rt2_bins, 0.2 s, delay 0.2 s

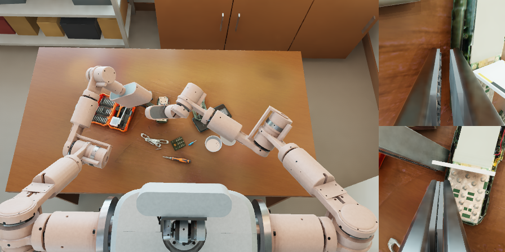R 498 120 73, 38 31 -87, 20 -95 -25, 0. L 543 154 17, -2 -58 -81, -3 -81 58, 5. Camera -28 -7 1246, 37 0 -93, 1 -100 1

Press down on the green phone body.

0 128 128 128 128 128 128 255 126 129 127 128 128 128 241
